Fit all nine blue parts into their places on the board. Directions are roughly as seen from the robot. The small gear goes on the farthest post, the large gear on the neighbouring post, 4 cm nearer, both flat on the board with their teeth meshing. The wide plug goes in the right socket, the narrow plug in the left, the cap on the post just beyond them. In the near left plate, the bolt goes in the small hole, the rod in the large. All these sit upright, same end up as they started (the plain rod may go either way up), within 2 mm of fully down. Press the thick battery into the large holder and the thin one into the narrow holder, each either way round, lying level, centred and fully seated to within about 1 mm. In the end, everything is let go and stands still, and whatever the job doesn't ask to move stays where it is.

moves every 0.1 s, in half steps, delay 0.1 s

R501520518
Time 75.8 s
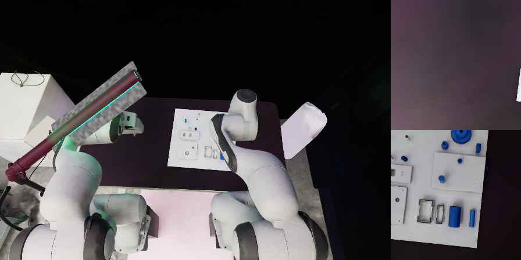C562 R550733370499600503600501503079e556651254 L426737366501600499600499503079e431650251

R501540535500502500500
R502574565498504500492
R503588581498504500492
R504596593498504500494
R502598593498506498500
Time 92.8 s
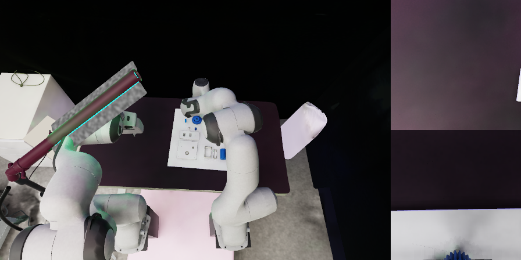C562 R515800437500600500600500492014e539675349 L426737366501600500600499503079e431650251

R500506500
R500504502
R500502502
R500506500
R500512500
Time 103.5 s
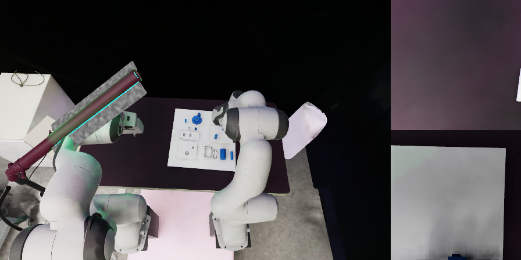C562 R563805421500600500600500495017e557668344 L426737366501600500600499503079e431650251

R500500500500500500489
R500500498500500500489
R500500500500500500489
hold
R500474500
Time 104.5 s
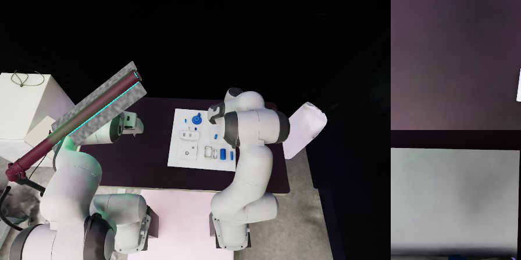C562 R552795417499600500600501495011e553661337 L426737366501600500600499503079e431650251

R384502457
R382500458
R380498458500502500490
R380498458
R386500461
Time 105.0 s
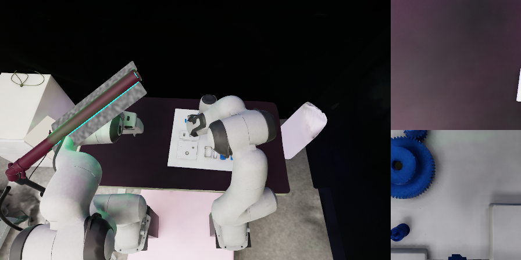C562 R520795406500600500600500493011e542659332 L426737366501600500600499503079e431650251

R395502463500502500490
R439516477
R472532491
R499528504
R499510506
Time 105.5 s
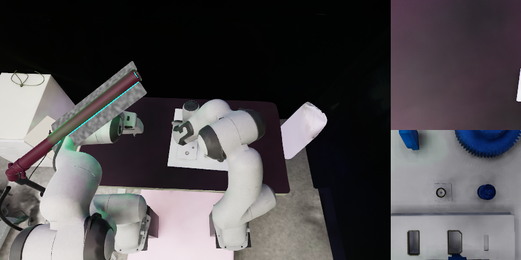C562 R502798399499600500600501492011e535660331 L426737366501600500600499503079e431650251

R498494502
hold
hold
hold
hold
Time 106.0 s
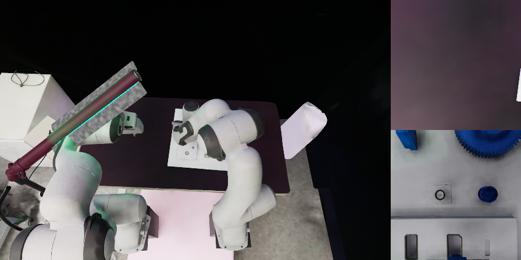C562 R502799399500600500600500492011e534661332 L426737366501600500600499503079e431650251

R499504506
R498508511
R498510511
R500512508
R501512504
R501512504
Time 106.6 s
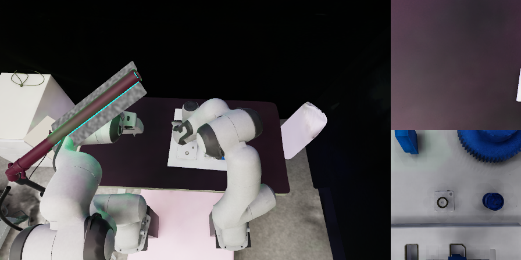C562 R501800401500600500600500492011e534662334 L426737366501600500600499503079e431650251

R500510502
R500508502
R500506502
R500506502
R500504502
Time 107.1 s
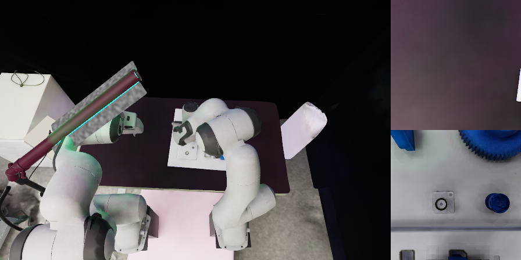C562 R501803401499600500600501492011e533664335 L426737366501600500600499503079e431650251

R500504502
R500510502
R500516502
R500514502
R500506502
R500500500
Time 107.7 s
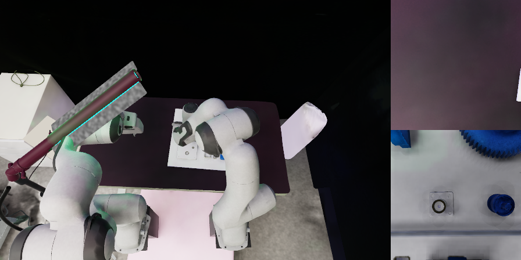C562 R502805401499600500600501492011e533665336 L426737366501600500600499503079e431650251

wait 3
R500500500500500500514
R500500500500500500509
R500498500500500500509
R500496500
R500476500
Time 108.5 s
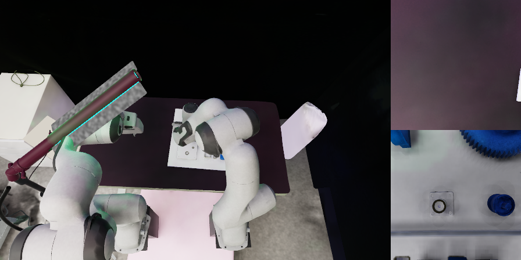C562 R501805401499600500600501492021e533664336 L426737366501600500600499503079e431650251

R500458500
R493438516
R482436532
R468462557
R462490568
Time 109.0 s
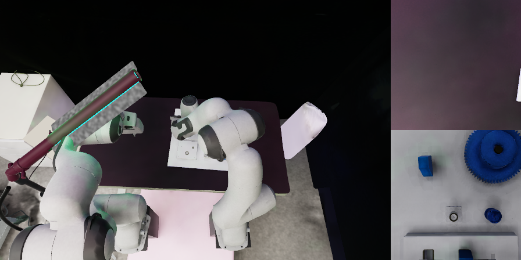C562 R499793406500600501600501493019e535661332 L426737366501600500600499503079e431650251

R469510559
R477508541
R491496516
R497496505
hold
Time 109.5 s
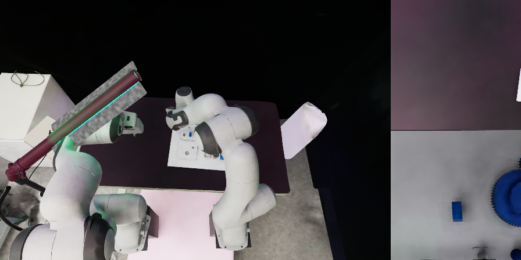C562 R493792417500600501600500493019e532666337 L426737366501600500600499503079e431650251

hold
R503516514500496500500
R504530530500494500500
R503544546500490500500
R501546549500490500500
R500538531500494500500
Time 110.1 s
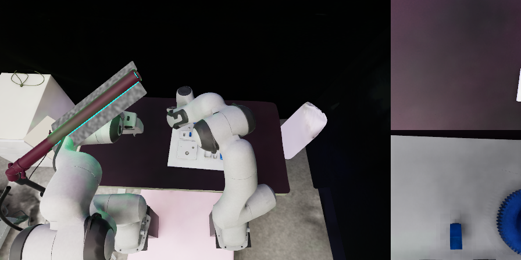C562 R494799423500600500600500498019e531671342 L426737366501600500600499503079e431650251

R498532513
R498516500
hold
hold
hold
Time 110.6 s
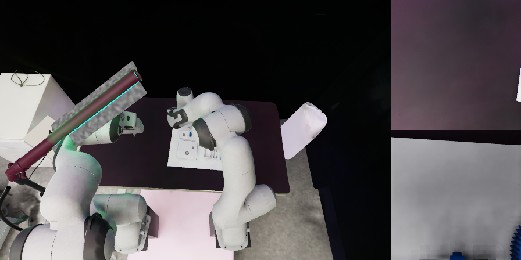C562 R494804425500600500600500499019e530676346 L426737366501600500600499503079e431650251

R500498500500500500481
R500498500500500500481
R500498500500500500492
R502500500500500500492
R502500500500500500492
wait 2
R500474498
R500448500
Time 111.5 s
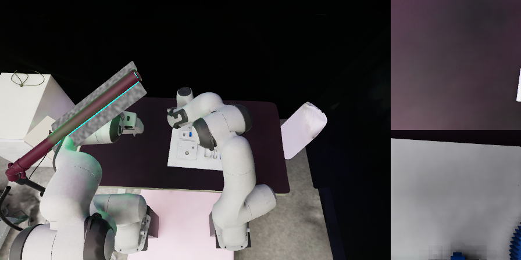C562 R494804425500600501600500499008e530674345 L426737366501600500600499503079e431650251

R497442454500502500492
R494460407498506500492
R492490375500510500492
R491498381502510502492
R496516427502506500492
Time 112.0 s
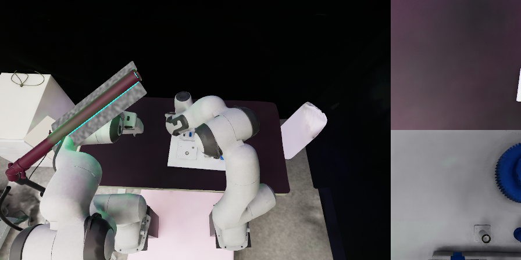C562 R492794407500600500600500495008e532664335 L426737366501600500600499503078e431650251

R501532465
R502526500
R501512504
R499496504
R498496502
